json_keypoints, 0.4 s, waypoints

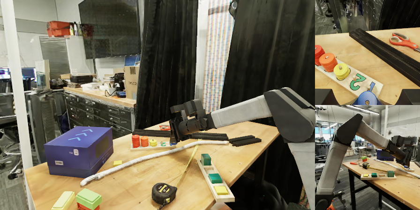R 560 -75 46, 89 -12 -45, -13 -99 0, 32. Camera 67 476 393, 72 -66 -23, -68 -73 -2
{"arm": {"points": [453.3, -60.7, 99.8, 563.1, -49.3, 46.2, 556.1, -100.7, 46.0]}}

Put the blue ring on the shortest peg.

{"arm": {"points": [454.3, -62.0, 100.6, 564.1, -58.3, 48.4, 558.3, -97.3, 48.3]}}
